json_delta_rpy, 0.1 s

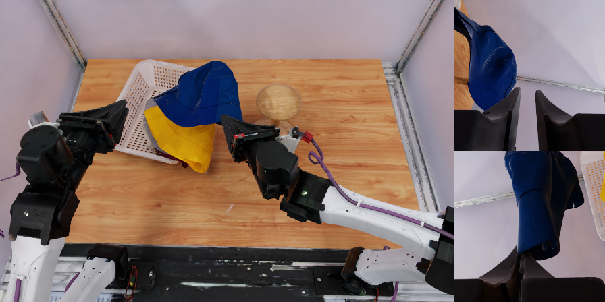R 273 18 339, 94 33 -7, -13 14 -98, 2. L 254 237 401, 98 -14 -15, 15 1 99, 17. Camera -161 -6 962, 50 3 -87, 3 -100 -2

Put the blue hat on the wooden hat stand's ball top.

{"right": {"position": {"x": 0.9, "y": -0.3, "z": 0.2}, "grip": 0.00}, "left": {"position": {"x": -1.6, "y": -5.3, "z": -4.4}, "rotation": {"roll": -0.2, "pitch": -0.7, "yaw": 2.0}, "grip": 0.27}}
